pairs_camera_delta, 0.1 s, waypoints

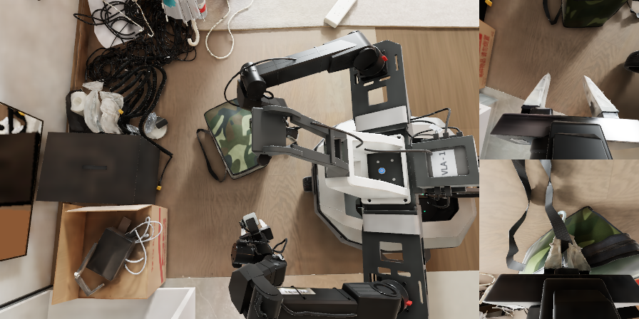R 128 -85 1118, -4 29 96, -25 92 -29, 8. L 44 235 931, -17 -30 94, 94 -34 6, 59. Camera 1193, 0 -18 -98

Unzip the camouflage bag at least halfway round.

R: position x=+11 y=+27 z=-2 rotation rx=-1.0 ry=+0.3 rz=+1.9 grip=-8 | L: position x=+16 y=+18 z=-26 rotation rx=-1.0 ry=+0.2 rz=-0.3 grip=+1
